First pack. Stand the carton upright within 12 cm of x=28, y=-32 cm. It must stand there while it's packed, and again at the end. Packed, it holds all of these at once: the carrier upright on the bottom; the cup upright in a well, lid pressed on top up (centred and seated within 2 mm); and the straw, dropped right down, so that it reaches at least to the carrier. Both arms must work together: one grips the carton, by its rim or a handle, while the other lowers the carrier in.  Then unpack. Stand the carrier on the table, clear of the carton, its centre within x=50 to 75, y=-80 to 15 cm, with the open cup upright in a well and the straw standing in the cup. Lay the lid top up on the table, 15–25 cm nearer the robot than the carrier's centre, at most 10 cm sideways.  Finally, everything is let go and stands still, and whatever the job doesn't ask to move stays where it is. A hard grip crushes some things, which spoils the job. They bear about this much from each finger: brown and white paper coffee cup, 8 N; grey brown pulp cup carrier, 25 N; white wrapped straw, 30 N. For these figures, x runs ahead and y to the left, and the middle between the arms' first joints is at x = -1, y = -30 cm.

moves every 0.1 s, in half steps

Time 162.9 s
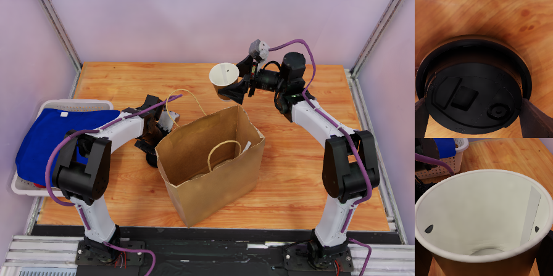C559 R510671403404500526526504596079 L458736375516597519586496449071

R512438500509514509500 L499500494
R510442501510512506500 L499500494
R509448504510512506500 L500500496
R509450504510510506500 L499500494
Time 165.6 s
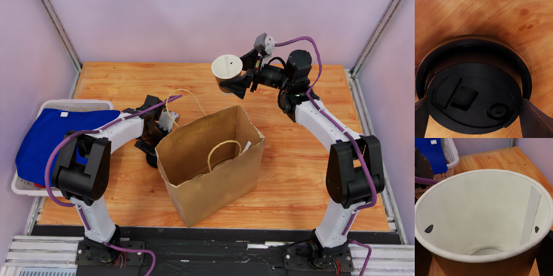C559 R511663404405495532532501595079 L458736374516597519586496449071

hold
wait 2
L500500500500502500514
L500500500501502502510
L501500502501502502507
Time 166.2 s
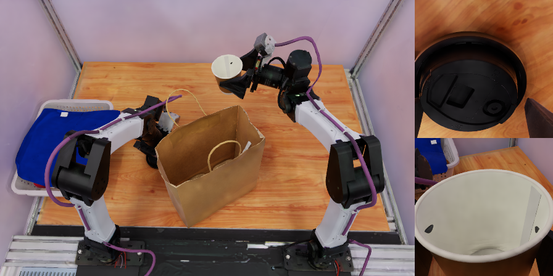C559 R511663404405495532532501595079 L458736373517597517586494449081

L497500506
L495500507
L496500509
L496500509
L498500508
L496478509
L497458511
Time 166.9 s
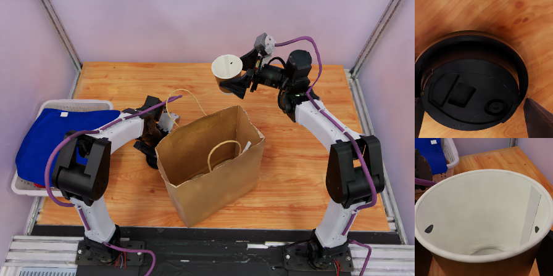C559 R511663404405495532532501595079 L458736372516597516586495449080

L489414504508502498500
L481368503515504494500
L472334504526508490500
L464320501531510485500
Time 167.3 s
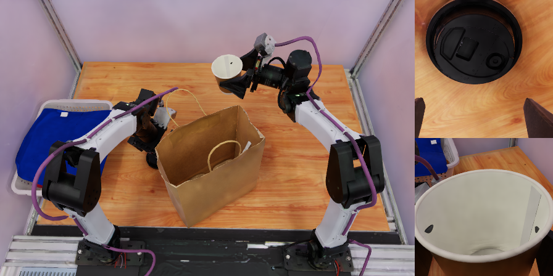C559 R511663404405495532532501595079 L455721371516597520585497447080

L459326493528510485500
L461338483524514485500
L465344478522516486491
L469344476522518486491
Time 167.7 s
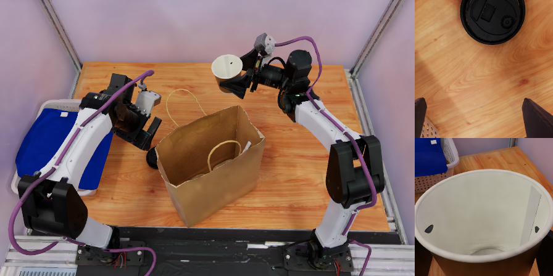C559 R511663404405495532532501595079 L448698369521592531583500444074

L475340475523518483493
L481336474524518482500
L497336470525520479500
L510338465525522479500
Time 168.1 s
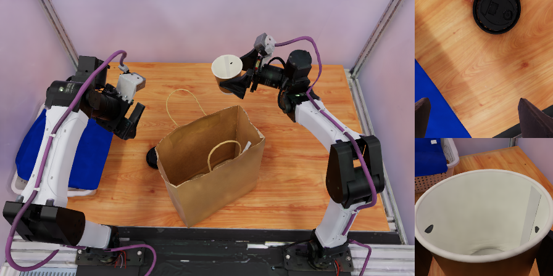C559 R511663404405496532532501595079 L444675366529587541580502440071

L534342463525526475490
L552348462524526473490
L578364467521528472493
L598382471518528470500
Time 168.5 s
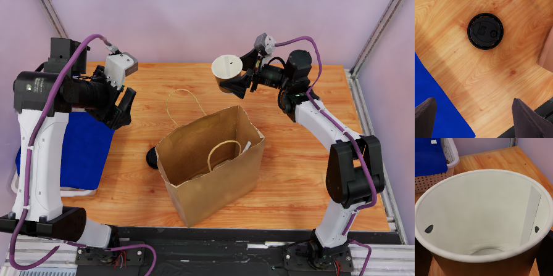C559 R511663404405496532532501595079 L450652362541577549573504432061

L623398474515528469500
L632406478514524467500
L624422485512518468490
L610434492511512471490
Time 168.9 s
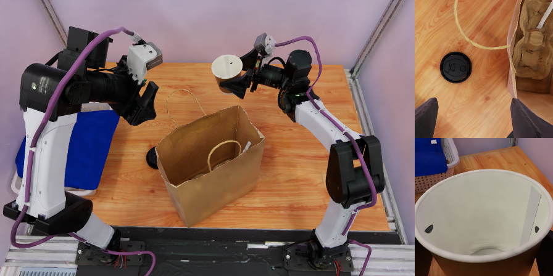C559 R511663404405496532532501595079 L469641357557569544562500421055

L596442500511508474493
L570446512514502479500
L573444517518502479500
L578448517518502479500
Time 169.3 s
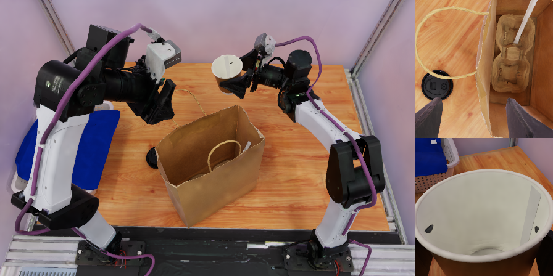C559 R511663404405496532532501595079 L480638355563566541557497418051

L595444512521506475500
L575446516520502478500
L577454520520500478491
L582462521520500478491
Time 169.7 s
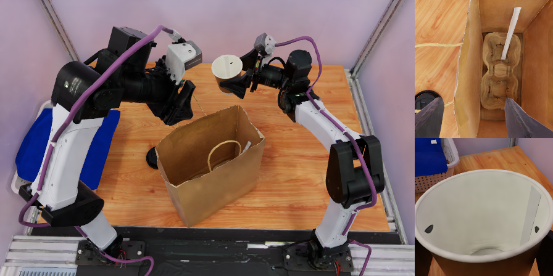C559 R511663404405496532532501595079 L491636354567563540553497415046

L599468519519504476493
L580468518518502479500
L572478522518500479500
L571496525515498482500
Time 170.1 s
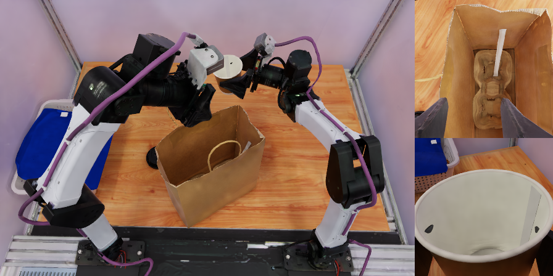C559 R511663404405496532532501595079 L502639354570561538550498413043

L581518519512500484500
L564492517515498481500
L558488518518496479487
L553486519520496478487
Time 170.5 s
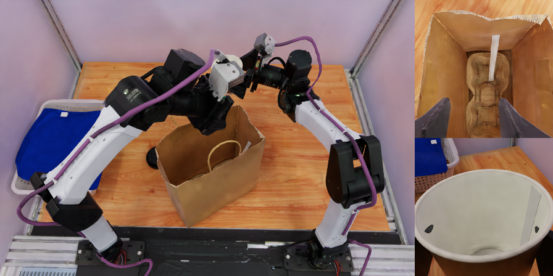C559 R511663404405496532532501595079 L510650354568564536548498413035

L560504513516498480491
L560518513515498481500
L555526518515496481500
L545516519515496478500
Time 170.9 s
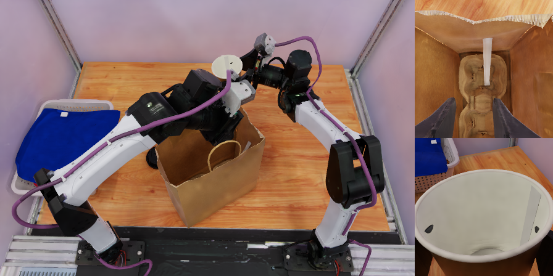C559 R511663404405496532532501595079 L516664353566566534547498412030

L535510518516496475500
L530502518517496473500
L525500516517496473500
L527478517518498474500
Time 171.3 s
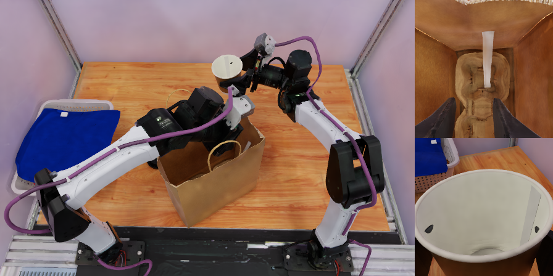C559 R511663404405496532532501595079 L517675353566566535548499412030

L527472517518498474500
L527468517516498475500
L524476514514498476500
L523476513514498479500
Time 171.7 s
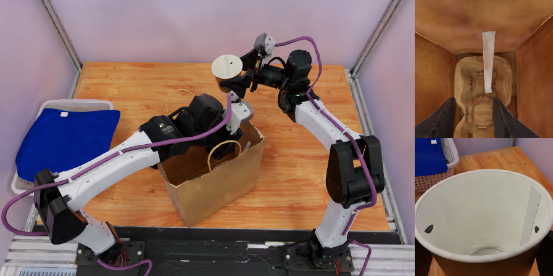C559 R511663404405496532532501595079 L518679353567565536548499412030

L523470513514498479500
L523466513514498479500
L521462514513498477500
L518464513514498479500
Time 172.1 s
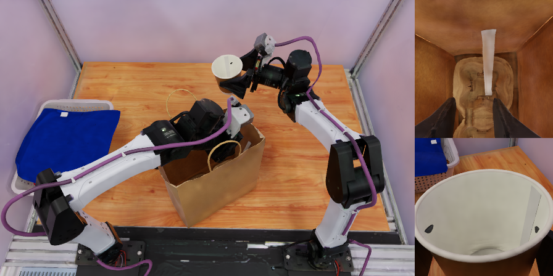C559 R511663404405496532532501595079 L518683353568564537548500412030

L518466513512498480500
L518462513512498480500
L520456512512498480500
L518452513512498480500
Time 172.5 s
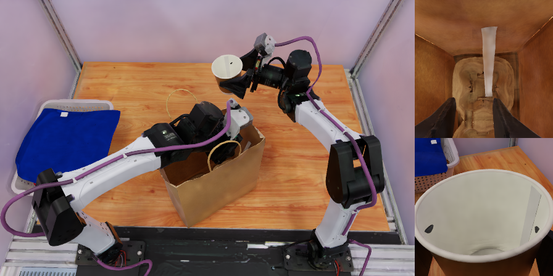C559 R511663404405496532532501595079 L518684353568564537548500412030

L517450511512498480500
L517450511510498481500
L517450511510498481500
L516454509509498484500
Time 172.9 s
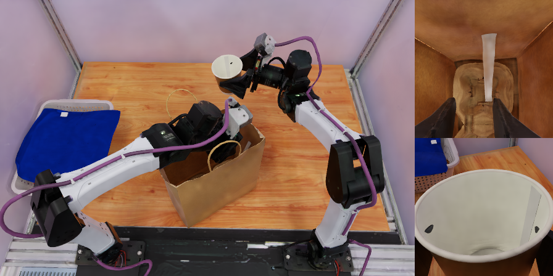C559 R511663404405496532532501595079 L519682354570560538548500412030

L514464508507498487500
L510476506505500493500
L507486505
L505490504
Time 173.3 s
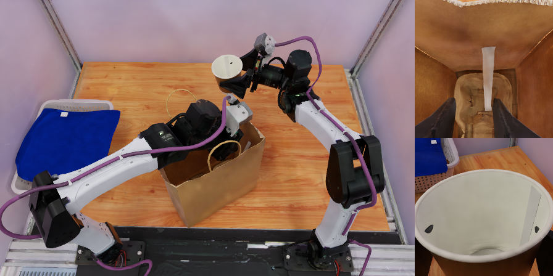C559 R511663404405496532532501595079 L520679354572556540549500413030

L502492504
L501494502
hold
hold
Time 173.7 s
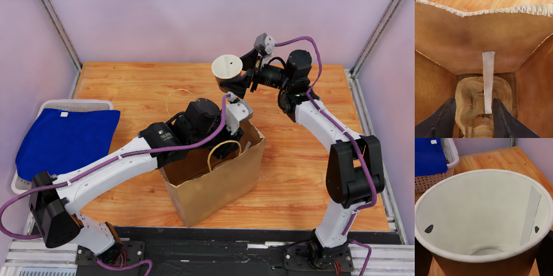C559 R511663404405496532532501595079 L521677355573555541549500413030

L500506500
L498506501
L498506501
L498506501
L498506501
L498506501
L498506501
L498506501
L500506500
L499506498
L499504498
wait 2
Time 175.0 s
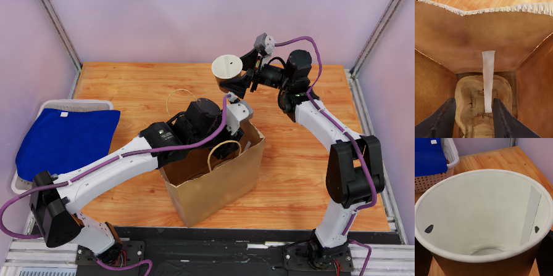C559 R511663404405496532532501595079 L521678355572556540549500413030

hold
L516522500500500496500
L533544498500500491500
L546554505500500491500
L551562506498500492500
L552546515498498492500
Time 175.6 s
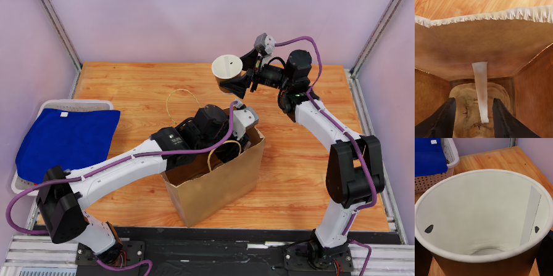C559 R511663404405496532532501595079 L526685355573556539547500412030

L547530520500496491500
L533516514500496491500
L522506506501498493500
L514494501501498490500
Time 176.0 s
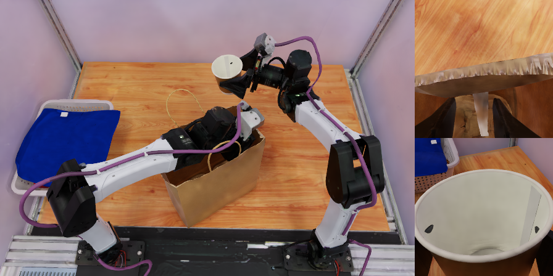C559 R511663404405496532532501595079 L529689357573556539548499412030

L511490499502498492500
L509492500501498493500
L507496496499498494500
L505498497499498494475
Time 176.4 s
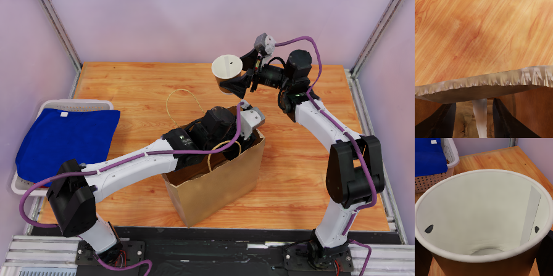C559 R511663404405496532532501595079 L531688358574553540548499412026

L503500496498498496475
L499504498499500498483
L495506498
L495506498
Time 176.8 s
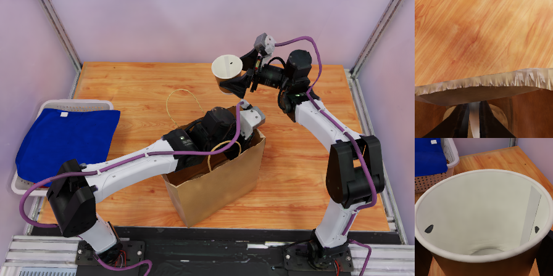C559 R511663404405496532532501595079 L531687358575552541549498413008

L495506498
L495506498
L495506498
L496484500
L496464500
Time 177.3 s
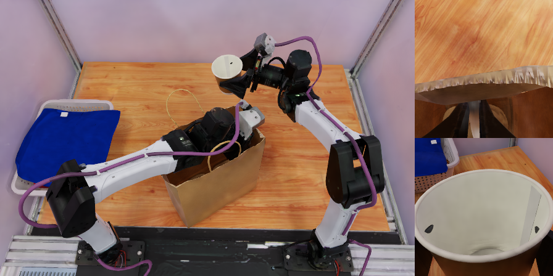C559 R511663404405496532532501595079 L531687357575552541549498413008

L485420497500500500500
L475378496503500496500
L473342501508500486500
L471324505512500480500
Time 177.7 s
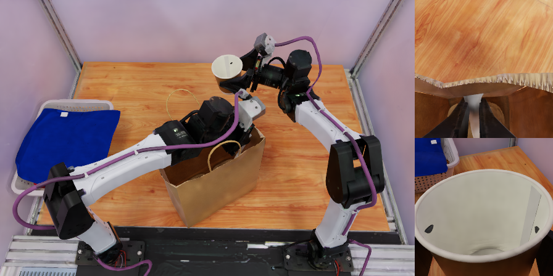C559 R511663404405496532532501595079 L529673357576550542549498413008

L479324512514500476500
L493332515513502477500
L500342513511504483500
L504348511507504487500
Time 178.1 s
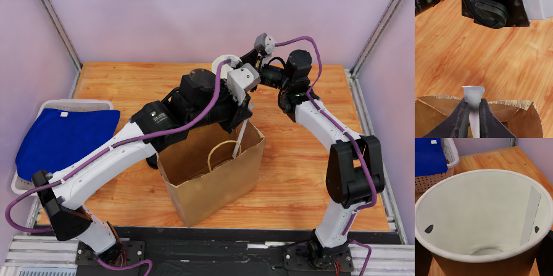C559 R511663404405496532532501595079 L528645360582534547550499413008

L499364507503504494500
L491378500499504498500
L474386489502504495500
L460388481505504488500
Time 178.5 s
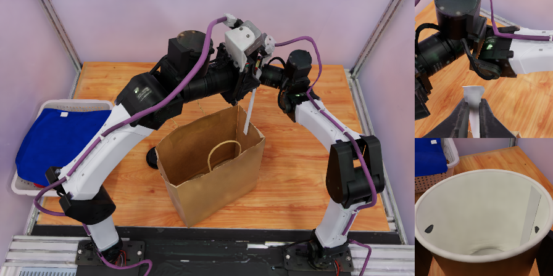C559 R511663404405496532532501595079 L528620361584524548550500413008

L445396478510504481500
L441390480514504472500
L440402519519504469500
L435396552527502462500
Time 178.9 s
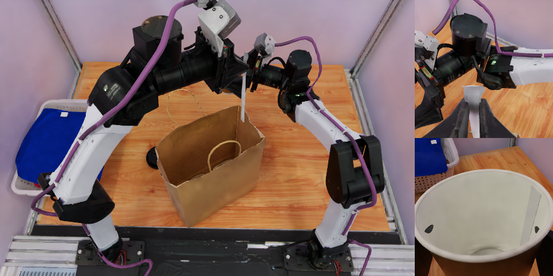C559 R511663404405496532532501595079 L520607362586512550551499414008

L439412572530502463500
L449434573530504468500
L462448564529508470500
L477452538526510477500
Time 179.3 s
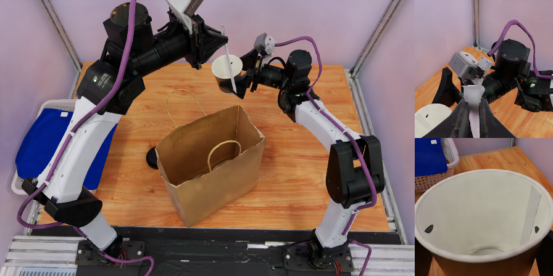C559 R511663404405496532532501595079 L510604377584498555555500416008

L474448535528510476500
L467446536530510475500
L454454553530506475500
L460452544527502478500
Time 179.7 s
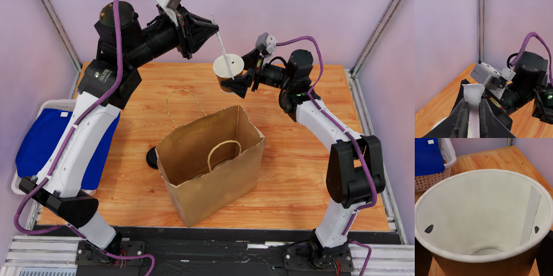C559 R512663404406496533533501594079 L505603385584488553554501416008

R496500497 L472468531526502481500
R496500497 L485488518524506485500
R496500497 L491514512517506489500
R496500497 L489514506514504492500
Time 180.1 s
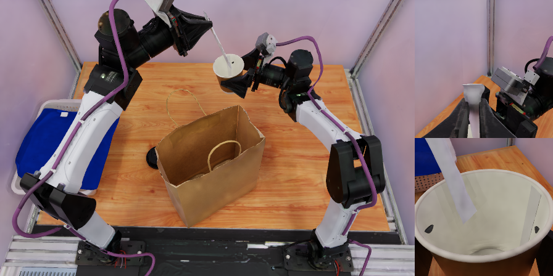C559 R512663404406496533533501594079 L503608391583481553554502416008

R496500497 L494518494514504492500
L498522488517504493500
L497508486515502494500
L500508491515502494500
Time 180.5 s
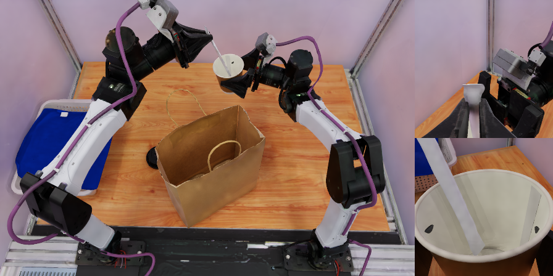C559 R512663404406496533533501594079 L504616392583480552553502415008

L502506495515502494500
L503516494513502495500
L503504494511502496500
L501496493511502496500
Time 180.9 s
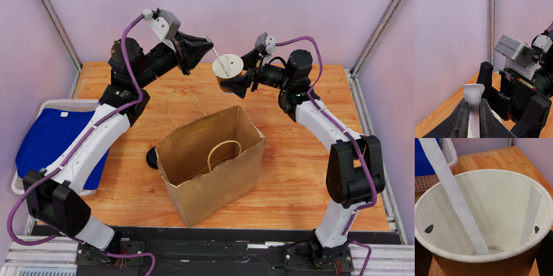C559 R512663404406496533533501595079 L504623393583479552553503416008

L500490491511502496500
L501496493510502497500
L501498493508502498500
L502496492508502498500
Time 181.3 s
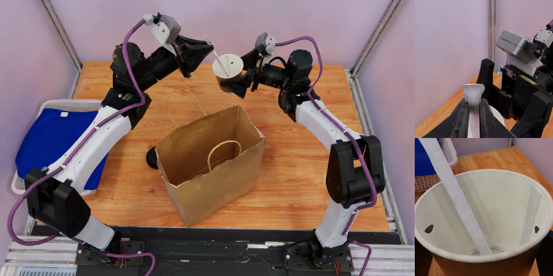C559 R512663404406495533533501595079 L504625393583478552553503416008

L502496492510502497500
L502496492508502498500
L502494492508502498500
L502490492508502498500
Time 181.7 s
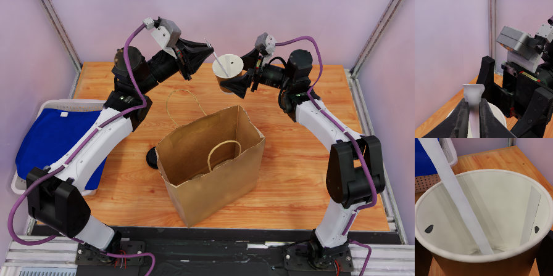C559 R512663404406496533533501595079 L504627393583477551553504416008

L502490492506502499500
L502490492
L502488492
L502488492
L502490492
L502488492
L502490492
